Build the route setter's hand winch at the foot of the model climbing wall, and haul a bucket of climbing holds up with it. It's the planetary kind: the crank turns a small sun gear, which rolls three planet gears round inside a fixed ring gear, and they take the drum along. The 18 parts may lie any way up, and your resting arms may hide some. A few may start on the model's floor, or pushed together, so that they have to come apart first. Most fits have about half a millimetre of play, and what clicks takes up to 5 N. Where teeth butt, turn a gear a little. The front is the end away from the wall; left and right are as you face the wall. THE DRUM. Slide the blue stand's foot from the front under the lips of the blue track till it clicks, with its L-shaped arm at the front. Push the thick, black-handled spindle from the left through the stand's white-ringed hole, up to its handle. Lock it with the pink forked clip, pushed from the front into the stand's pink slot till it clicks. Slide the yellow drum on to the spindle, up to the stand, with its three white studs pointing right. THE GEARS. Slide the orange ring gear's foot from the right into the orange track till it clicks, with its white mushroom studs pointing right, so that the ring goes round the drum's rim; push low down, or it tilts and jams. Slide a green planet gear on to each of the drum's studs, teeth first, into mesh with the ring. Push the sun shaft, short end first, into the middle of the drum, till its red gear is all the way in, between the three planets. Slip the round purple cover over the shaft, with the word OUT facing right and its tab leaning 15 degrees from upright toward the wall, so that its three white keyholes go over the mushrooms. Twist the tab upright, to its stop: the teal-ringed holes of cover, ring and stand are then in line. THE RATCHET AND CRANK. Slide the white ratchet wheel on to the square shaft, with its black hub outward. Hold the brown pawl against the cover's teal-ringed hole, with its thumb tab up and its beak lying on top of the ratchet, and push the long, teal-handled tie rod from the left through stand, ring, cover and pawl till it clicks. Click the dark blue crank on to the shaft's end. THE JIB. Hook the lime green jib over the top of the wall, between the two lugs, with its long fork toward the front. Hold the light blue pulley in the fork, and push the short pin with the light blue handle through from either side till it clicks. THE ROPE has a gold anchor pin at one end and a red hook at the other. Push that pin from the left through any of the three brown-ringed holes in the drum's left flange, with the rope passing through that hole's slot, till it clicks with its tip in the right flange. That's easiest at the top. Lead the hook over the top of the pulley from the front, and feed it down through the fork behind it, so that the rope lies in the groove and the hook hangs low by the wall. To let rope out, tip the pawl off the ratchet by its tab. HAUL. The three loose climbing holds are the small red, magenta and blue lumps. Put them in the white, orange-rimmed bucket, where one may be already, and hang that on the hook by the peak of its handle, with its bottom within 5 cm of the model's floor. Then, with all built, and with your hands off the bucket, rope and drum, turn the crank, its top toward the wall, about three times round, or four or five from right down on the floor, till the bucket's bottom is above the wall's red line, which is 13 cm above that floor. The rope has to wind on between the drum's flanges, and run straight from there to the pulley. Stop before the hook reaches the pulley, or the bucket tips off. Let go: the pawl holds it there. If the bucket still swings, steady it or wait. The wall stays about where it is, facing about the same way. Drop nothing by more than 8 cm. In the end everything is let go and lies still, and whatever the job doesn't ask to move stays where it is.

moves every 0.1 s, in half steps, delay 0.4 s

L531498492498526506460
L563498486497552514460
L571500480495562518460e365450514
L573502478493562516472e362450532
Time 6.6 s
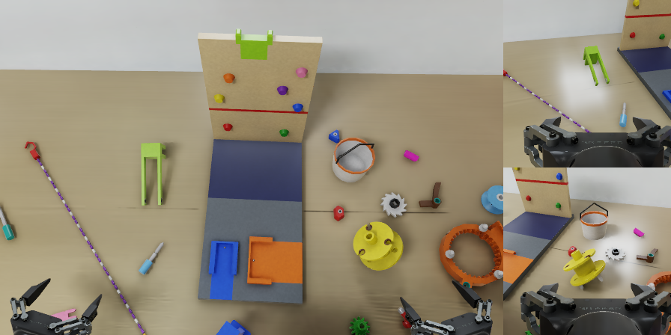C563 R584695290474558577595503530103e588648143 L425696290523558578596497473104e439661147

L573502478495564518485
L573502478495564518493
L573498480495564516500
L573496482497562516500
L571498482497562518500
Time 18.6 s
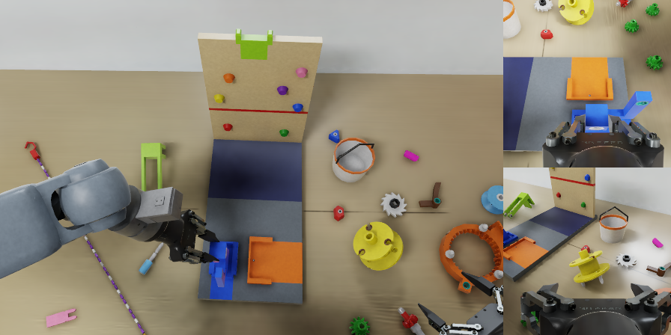C563 R589693290455558568584501554103e609639149 L489702306551586496495498400032e380610258

L500498526
L500496530
L500500500500500500490
hold
hold
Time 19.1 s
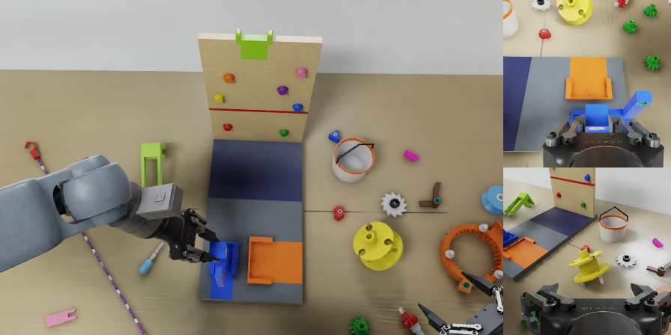C563 R589693290455558568584501554103e609639149 L490702306551586493494496400033e381608260

hold
hold
L500500498
L498498494
L500498502
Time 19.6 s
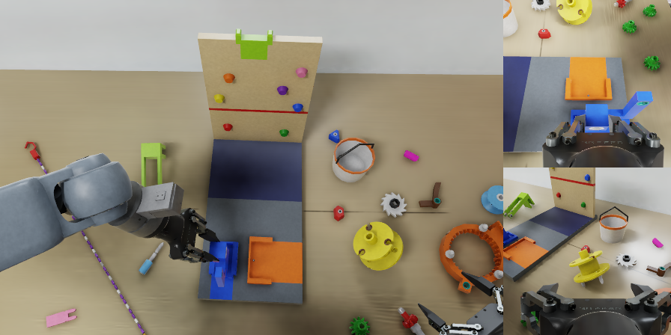C563 R589693290455558568584501554103e609639149 L490702306551585493494495400033e381608260

L499498510
L499498514
L499498518e509482515
L501498520e509480515
L499498524
L500496530
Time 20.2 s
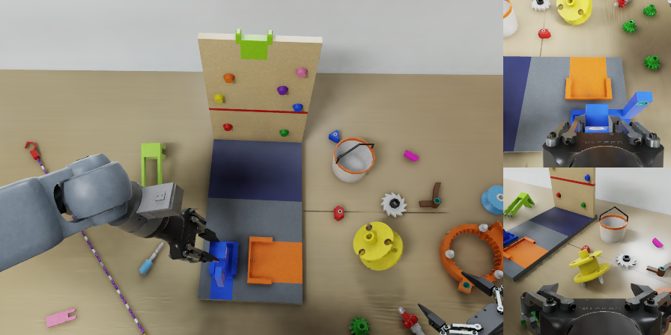C563 R589693290455558568584501554103e609639149 L490702306551586493494495400033e381608260

L500496532
L500500500500500500490
hold
hold
hold
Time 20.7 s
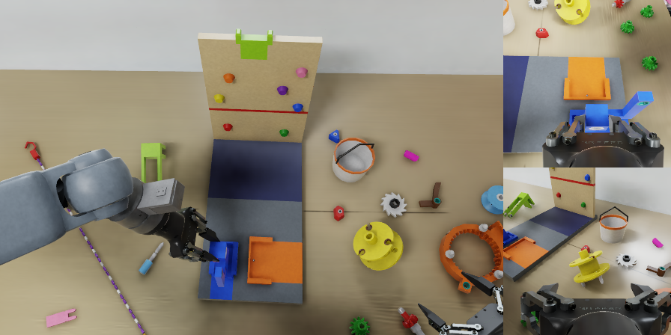C563 R589693290455558568584501554103e609639149 L490702305551585490493493401033e382606262

hold
L500498498
L498498494
L500498502
L499498510
L499498514
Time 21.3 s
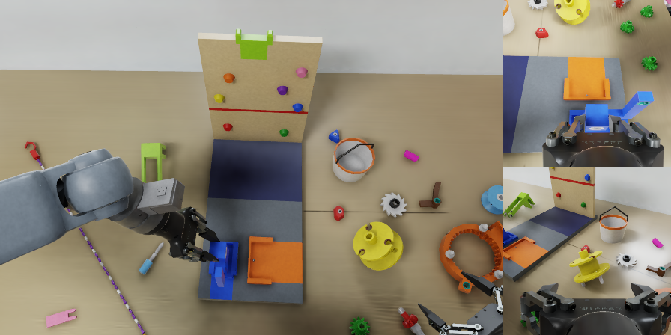C563 R589693290455558568584501554103e609639149 L490702305551585490493493400033e382606262

L499498518e509484513
L499498520e509482513
L499496524
L498496530
L500496532
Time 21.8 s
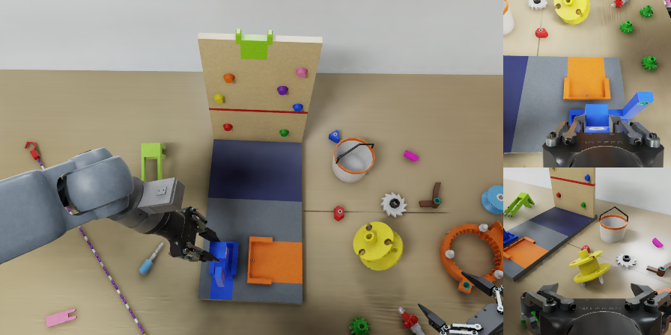C563 R589693290455558568584501554103e609639149 L490702305551585489493492401034e383605263

L498496532
L500500500500500500490
hold
hold
hold
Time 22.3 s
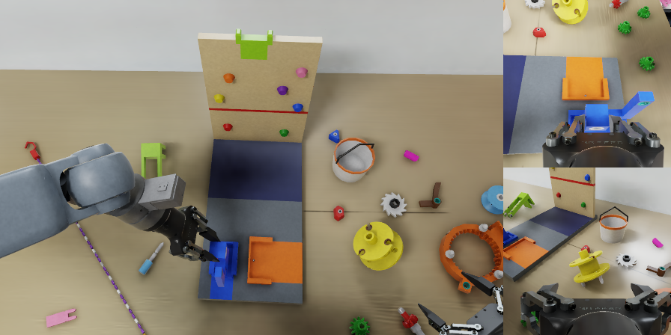C563 R589693290455558568584501554103e609639149 L490702305551585487492490401034e384603264

L500500498
L498498494
L498498494
L498498500
L500498506
L500498508e507486510
L499498512e509484511
L499498516
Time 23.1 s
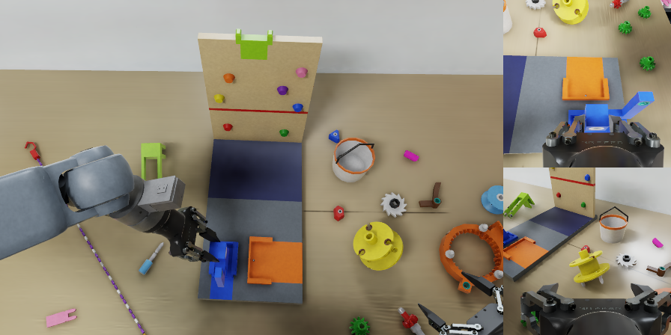C563 R589693290455558568584501554103e609639149 L490702305551585488492491401034e384603264

L499498520
L499498524
L498498528
L498496532
L498496532
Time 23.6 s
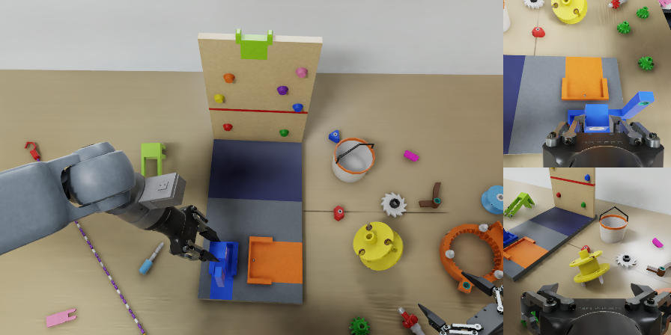C563 R589693290455558568584501554103e609639149 L490702305551585486491489401034e385601266

L500500500500500500490
hold
hold
hold
L500500504500500500516
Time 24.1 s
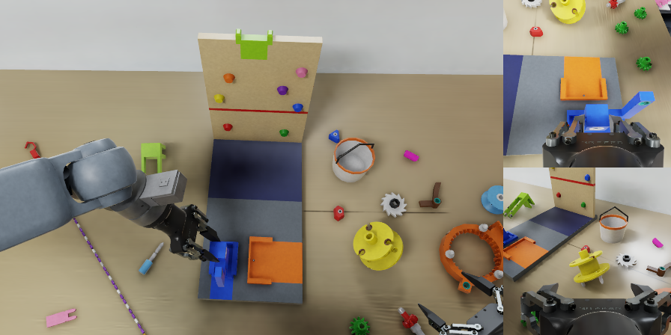C563 R589693290455558568584501554103e609639149 L490702305551585484490487401035e386601267

L500500504500500500516
L500500502500500500514
L502498498500500500505
L492484498
L482470499
L468464504502498500460
L460462502504498498460
L460474494506496498461
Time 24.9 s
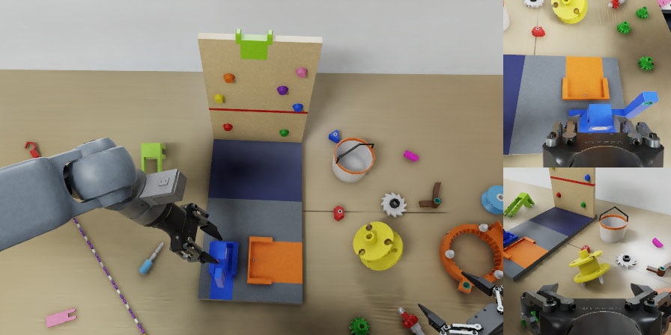C563 R589693290455558568584501554103e609639149 L489701306551585484490487401049e385601265

L465488488508494498480
L460506470522486493495
L452518459537478488500
L494548440533478488500
L542570440531480488500
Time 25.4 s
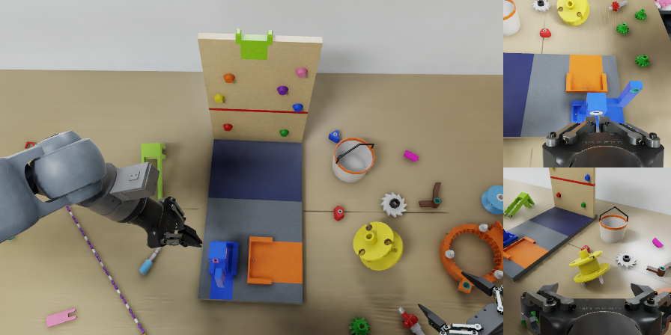C563 R589693290455558568584501554103e609639149 L481694306552585489493492401003e379599255

L551564447521488491500
L543550456508492494500
L537538478508496496500
L535538478506496496500
L527532482
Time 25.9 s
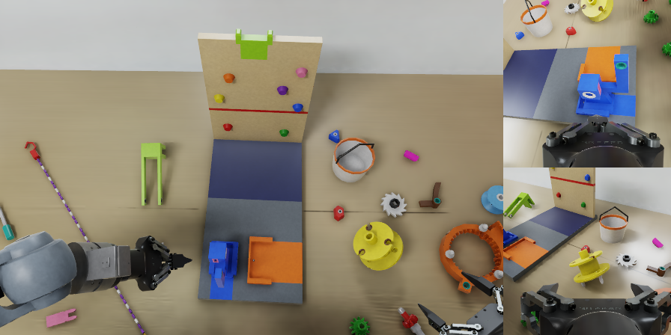C563 R589693290455558568584501554103e609639149 L477704300557578526513523403000e369606232

L523524483500498498500
L523522491502498498500e507524520
L525526487502498500500e509526523
L526528504504498500500
L529528518504498498500
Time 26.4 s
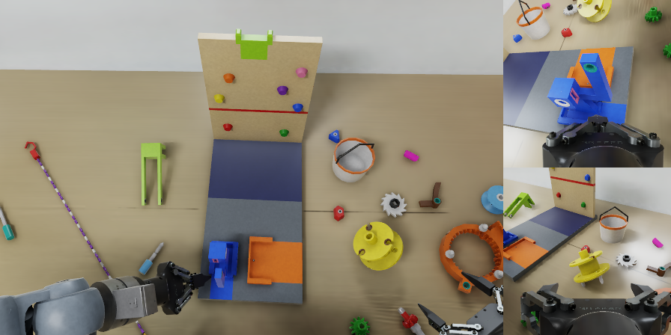C563 R589693290455558568584501554103e609639149 L486713296558574535519530406000e371611239

L513518515
L502508502
hold
hold
L498504498
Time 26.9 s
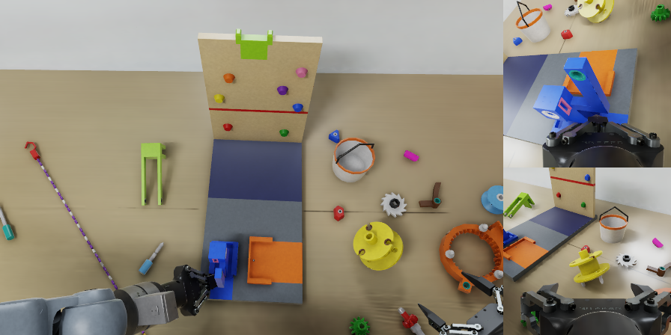C563 R589693290455558568584501554103e609639149 L492718298558572539521533408000e374615246

L498504498
L500502498
hold
L500500504
L500500508
L499500510
L501498512
L503498514
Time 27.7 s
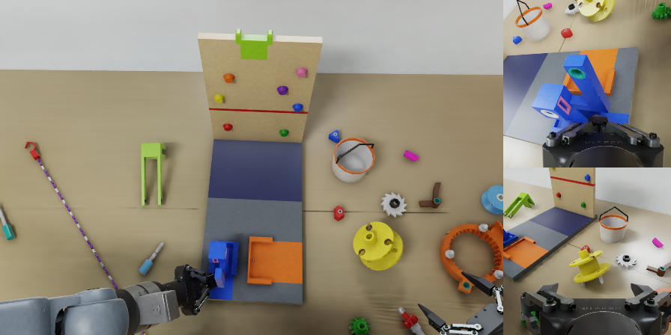C563 R589693290455558568584501554103e609639149 L492719298558572538521532408000e374616247

L501498512
L499498516
L499498516
L499498516
L501498514
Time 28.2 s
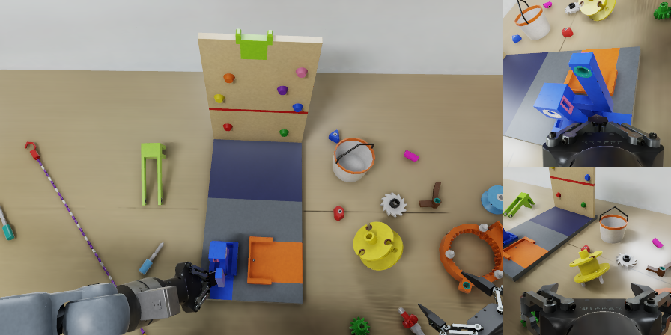C563 R589693290455558568584501554103e609639149 L492719299558572538521531407000e375616248

L501498516
L499496518
L497496518
L497496518
L497496518
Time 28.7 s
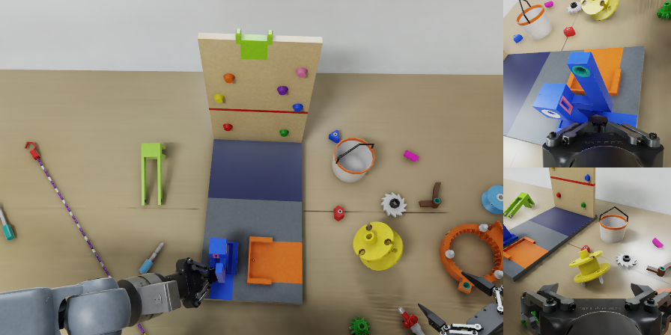C563 R589693290455558568584501554103e609639149 L493719301558573537521531407000e375616249

L497494518
L497494518
L497494518
L497494518
L497494518
L487494491502498502534
L476494466500500502534
L472494466498500502528
L477494477498500502510
L473494480498502502500
L463496476496502502500
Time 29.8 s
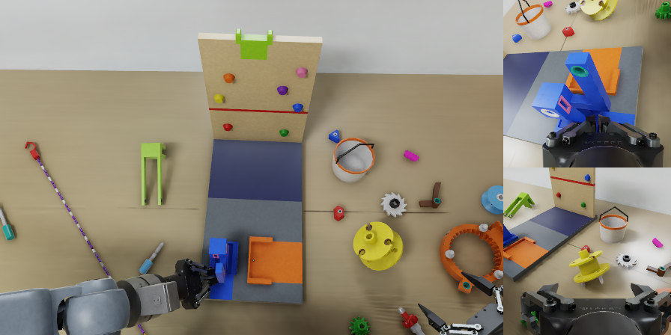C563 R589693290455558568584501554103e609639149 L491719299558573537521531407015e375616247

L459494478496500502500
L461494476496502502500
L464494474496502502500
L461494476496500504500
L454492469494502504500
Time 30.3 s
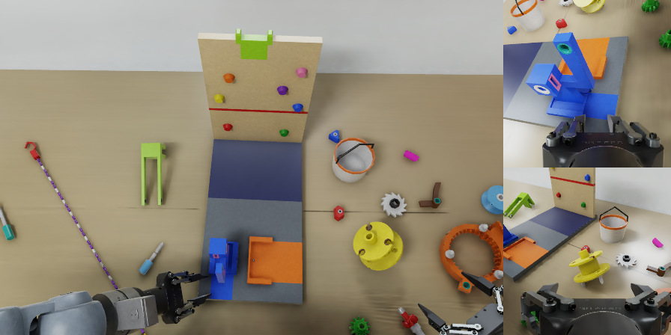C563 R589693290455558568584501554103e609639149 L482718292556575534520528406034e370611234

L446492467494502504500
L423490455492502504500
L407488440488504505500
L395488442488500507500
L397488444490500505500e520460399
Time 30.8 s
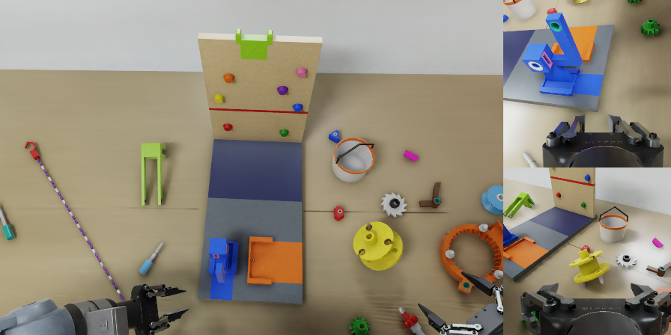C563 R589693290455558568584501554103e609639149 L471717285555579529517523404034e368608219

L395490444490502507500e523450419
L392494433485504509500
L392492437488502507500
L391492439488502507500
L390494437488502507500e524458461
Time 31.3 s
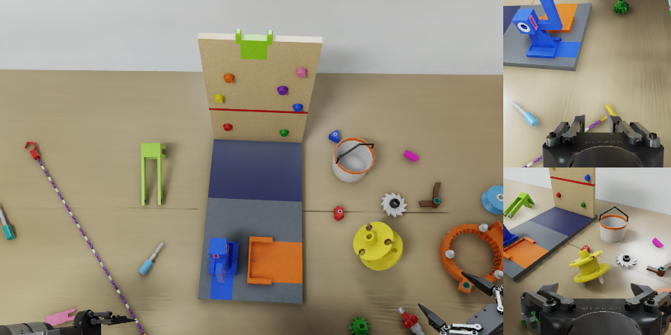C563 R589693290455558568584501554103e609639149 L447714269552583518513513402034e370601189

L389492439487502509500e522456473
L432498462492500506500
L478500493
hold
hold
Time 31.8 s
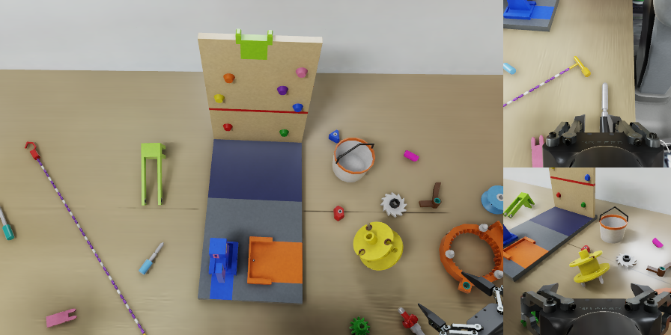C563 R589693290455558568584501554103e609639149 L420712251548588506509502400034e377593175

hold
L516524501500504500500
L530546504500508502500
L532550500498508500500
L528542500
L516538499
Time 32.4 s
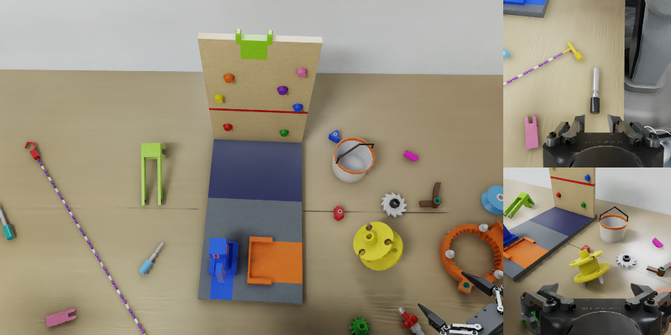C563 R589693290455558568584501554103e609639149 L415712249546589504509500400034e378590174

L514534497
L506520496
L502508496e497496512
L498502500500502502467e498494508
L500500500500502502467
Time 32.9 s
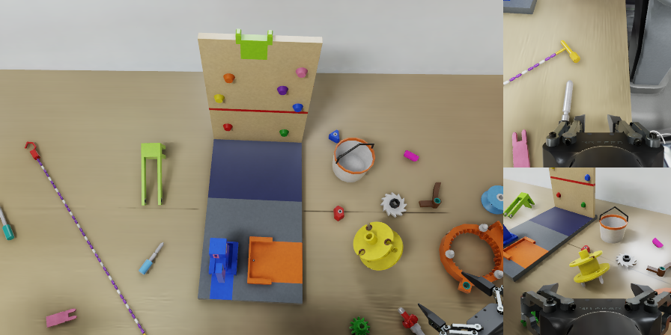C563 R589693290455558568584501554103e609639149 L422724250546589502505500400034e373594183

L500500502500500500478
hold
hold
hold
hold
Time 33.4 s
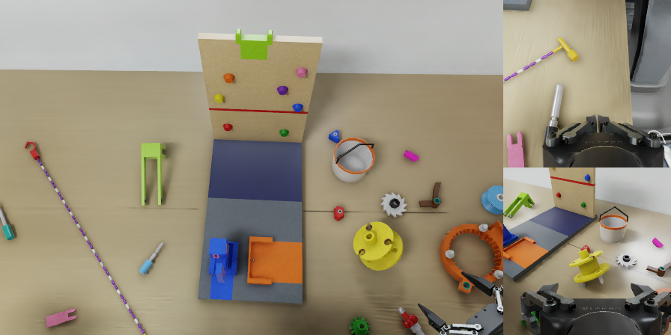C563 R589693290455558568584501554103e609639149 L423725249546589502504500400002e372594185

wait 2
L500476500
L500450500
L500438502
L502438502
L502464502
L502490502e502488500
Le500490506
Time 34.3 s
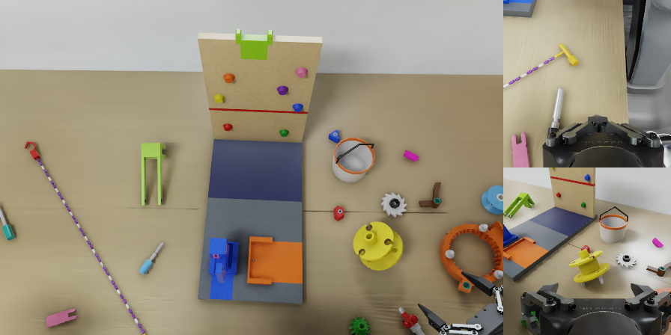C563 R589693290455558568584501554103e609639149 L422719249546589501504499400000e374592182

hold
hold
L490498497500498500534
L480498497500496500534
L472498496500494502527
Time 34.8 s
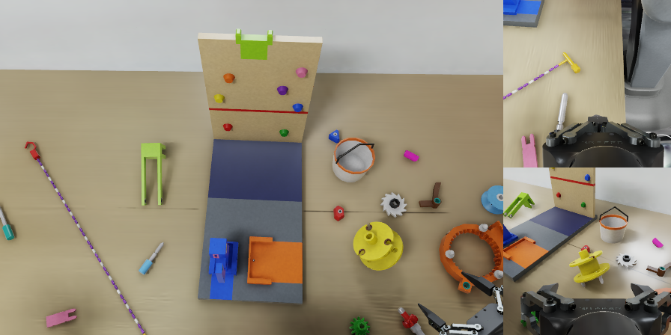C563 R589693290455558568584501554103e609639149 L422712249546589502504500400000e376589178

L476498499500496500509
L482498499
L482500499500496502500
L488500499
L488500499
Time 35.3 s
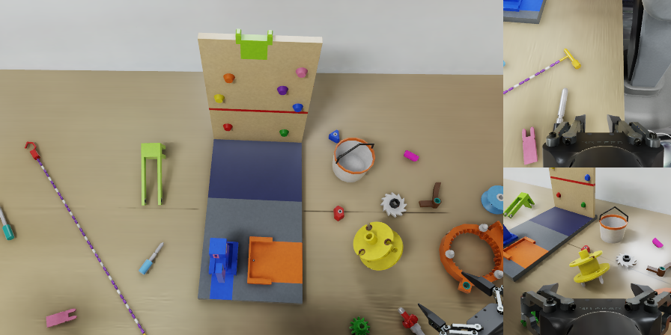C563 R589693290455558568584501554103e609639149 L419712249546589503506500400033e377588176

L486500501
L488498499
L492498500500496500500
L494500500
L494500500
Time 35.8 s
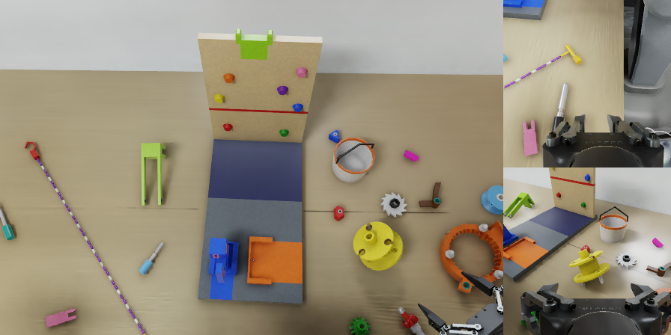C563 R589693290455558568584501554103e609639149 L417712249546589504508500400033e377588175

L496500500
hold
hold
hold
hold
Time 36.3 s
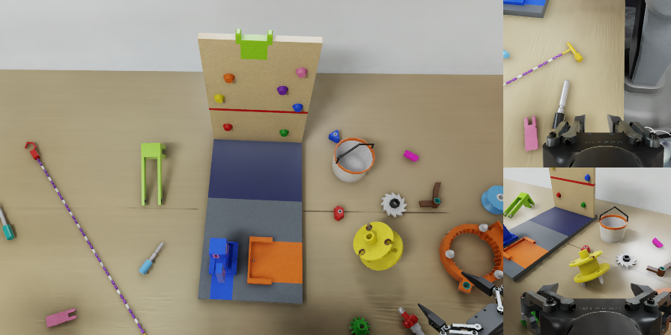C563 R589693290455558568584501554103e609639149 L415712249546589504509500400033e377588176

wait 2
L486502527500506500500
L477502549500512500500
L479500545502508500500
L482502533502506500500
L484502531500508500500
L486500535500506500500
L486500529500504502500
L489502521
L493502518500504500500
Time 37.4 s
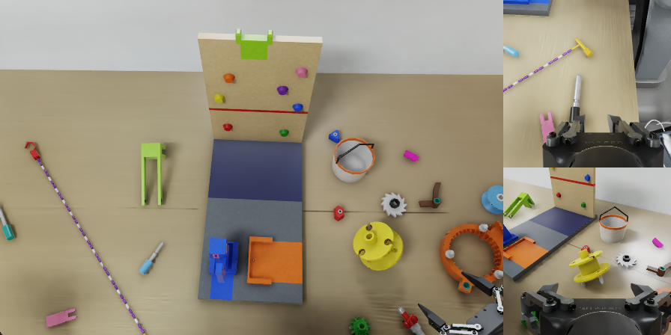C563 R589693290455558568584501554103e609639149 L411712257546589501502500400033e374592182

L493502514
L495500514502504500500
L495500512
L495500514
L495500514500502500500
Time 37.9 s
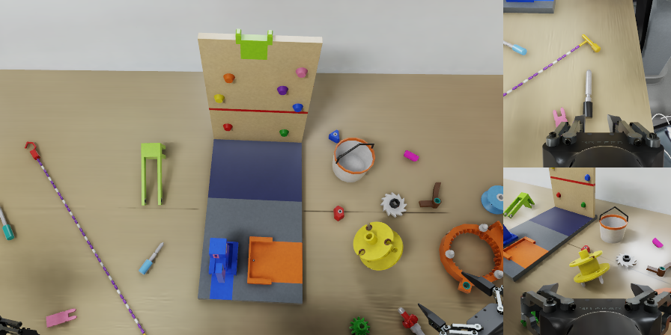C563 R589693290455558568584501554103e609639149 L408712262546589499499500400033e371595188

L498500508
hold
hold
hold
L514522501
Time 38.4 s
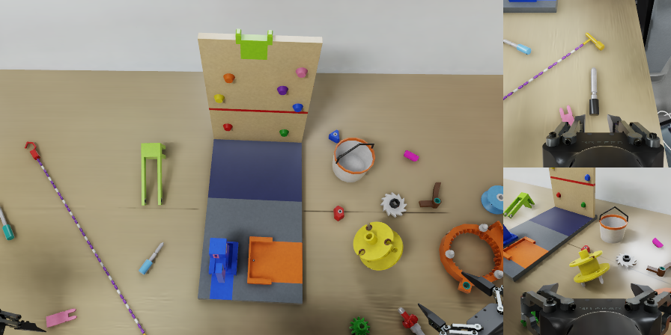C563 R589693290455558568584501554103e609639149 L407712265546589499497500400033e370597190

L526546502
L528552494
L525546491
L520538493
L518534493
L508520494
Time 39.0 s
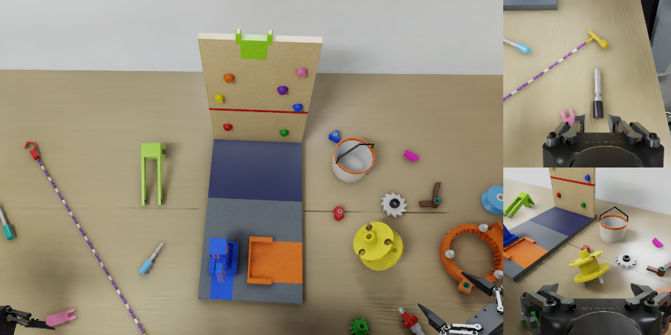C563 R589693290455558568584501554103e609639149 L410718266546589499497501400033e369598193

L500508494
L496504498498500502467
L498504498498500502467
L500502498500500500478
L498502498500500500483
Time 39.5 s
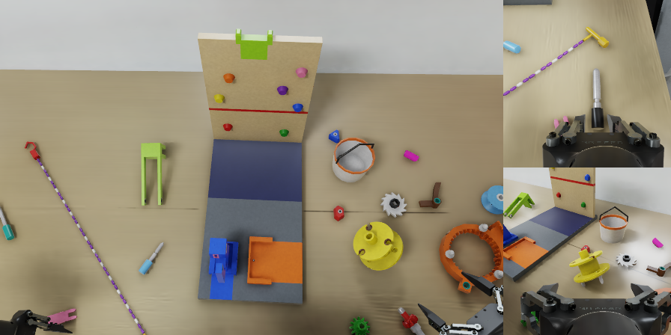C563 R589693290455558568584501554103e609639149 L415725266546589499496501400033e368600198

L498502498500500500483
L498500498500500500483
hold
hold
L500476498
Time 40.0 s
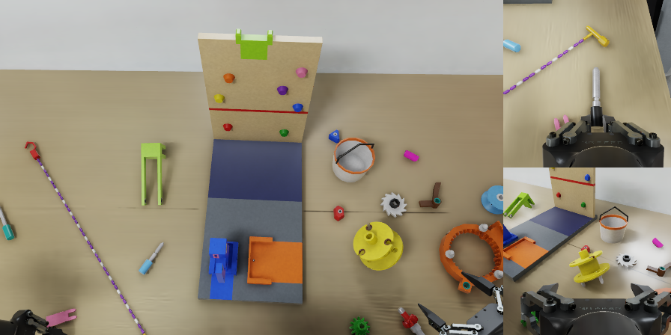C563 R589693290455558568584501554103e609639149 L414725266546589499496500400018e368600198

L500452500
L503436510
L508434508
L506460506e505484488
L506484508e500488504
L506498500
L506498504
L506496504
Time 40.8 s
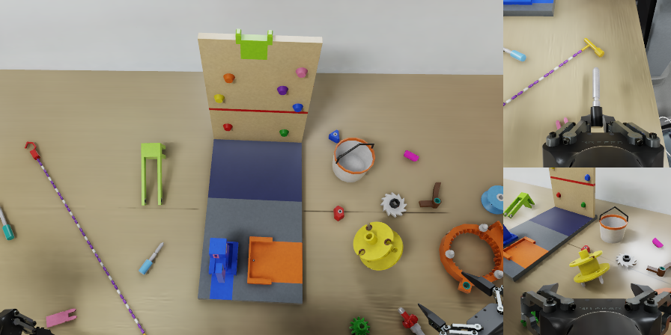C563 R589693290455558568584501554103e609639149 L414714265546589498497500400018e370597192

L506496504
L504498504
hold
hold
hold
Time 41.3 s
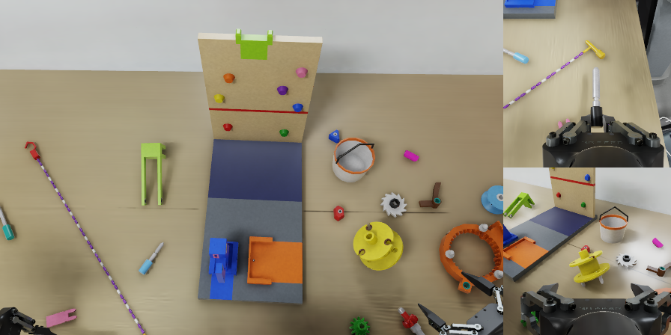C563 R589693290455558568584501554103e609639149 L414713265546589498496500400018e370596192

hold
L528492528506500500490
L557486556514500499490
L584480577520504495490
L589480583520502495490
L595478590522502497490
L595478586522502497490
L595478586522502495490
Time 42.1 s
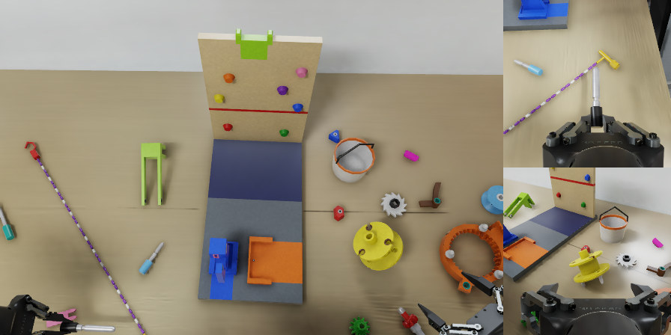C563 R589693290455558568584501554103e609639149 L422711274547588505497507400018e369598195

L591478586522502495490
L587478583522502497490
L583480579520502497490
L548488543512502499490
L511496511
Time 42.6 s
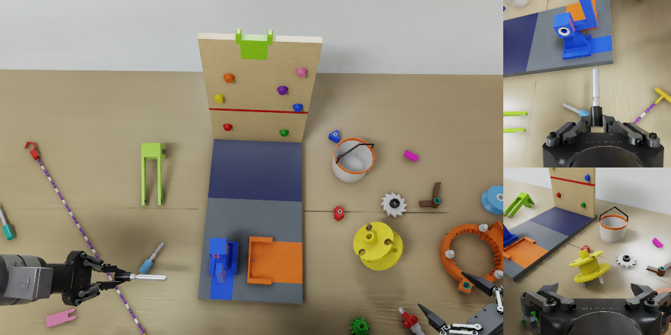C563 R589693290455558568584501554103e609639149 L448705299550583524497529404018e367605209

L494502502
hold
hold
hold
L502500500
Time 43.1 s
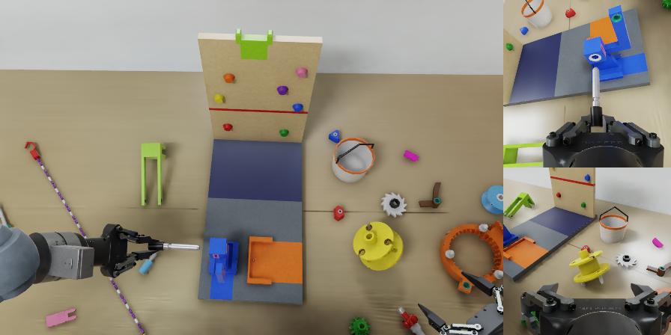C563 R589693290455558568584501554103e609639149 L459703309552580531496538408018e367610219

L506498498500496500490
L520498497
L530500496
L522500495
L508502494
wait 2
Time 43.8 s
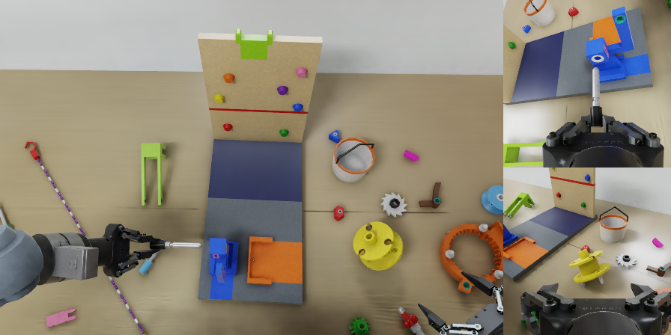C563 R589693290455558568584501554103e609639149 L461702310550580532498539408018e367610220

L502502496498502500490
L506502494
L510500497
L510500497
L512500497
L514500497
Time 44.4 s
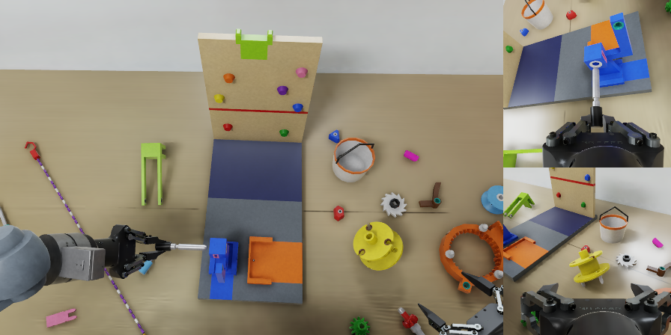C563 R589693290455558568584501554103e609639149 L463703309551580531497538407018e367611221

L514500497
L514500495
L514500497
L512500497
L512500495
